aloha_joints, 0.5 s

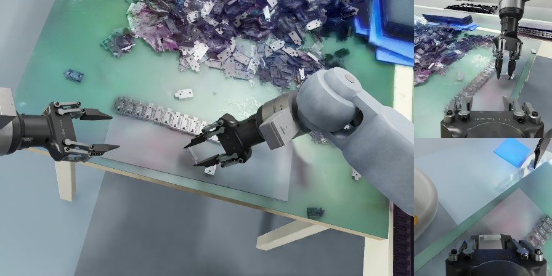R joints -21 54 -28 89 -11 2 -64, 426 -12 28, -3 56 -83, 81 50 30, 36. L joints 38 -33 11 -86 -34 1 56, 447 148 92, 18 -84 -50, -98 -22 0, 53. Camera 152 201 864, 33 -26 -90, -9 -96 25
[0.670, -0.569, 0.187, -1.504, -0.595, 0.010, 0.975, 0.52, -0.367, 0.940, -0.489, 1.556, -0.199, 0.035, -1.120, 0.35]

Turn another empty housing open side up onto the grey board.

[0.670, -0.569, 0.187, -1.504, -0.595, 0.010, 0.975, 0.52, -0.461, 0.783, -0.532, 1.686, -0.848, 0.596, -0.545, 0.00]
